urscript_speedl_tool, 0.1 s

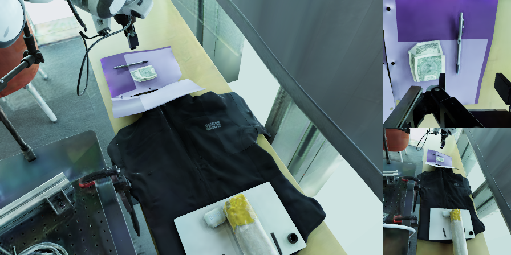R -214 701 888, -7 97 23, -38 -24 90, 66. Camera 862, 0 81 59, 100 0 0

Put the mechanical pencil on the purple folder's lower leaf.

halt
